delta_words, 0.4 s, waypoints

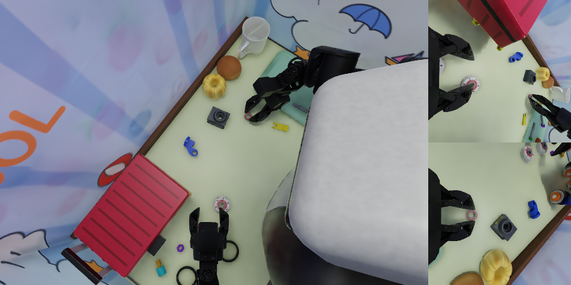R 126 842 277, -47 85 -22, -40 1 92, 27. L -15 804 -49, 1 76 65, 100 0 -1, 59. Camera 871, 0 98 21, 100 0 0

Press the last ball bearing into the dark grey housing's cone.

R left 47 up 53 near 2 tipaway 1 tipleft 1 close 15 L right 0 open 1
